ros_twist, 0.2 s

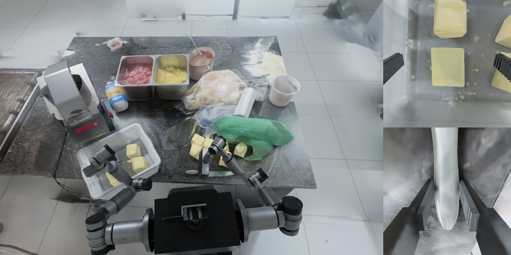R 370 -46 16, 3 26 -97, -99 14 0, 25. L 382 464 191, 36 20 -91, 48 -88 0, 91. Camera -150 2 1313, 55 -2 -83, -9 -100 -3

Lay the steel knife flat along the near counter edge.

right_twist: {linear: {x: -0.006, y: 0.004, z: -0.002}, angular: {x: 0.00, y: 0.00, z: 0.00}}
right_gripper: {position: 0.050}
left_twist: {linear: {x: 0.000, y: 0.000, z: 0.000}, angular: {x: 0.00, y: 0.00, z: 0.00}}
left_gripper: {position: 0.092}
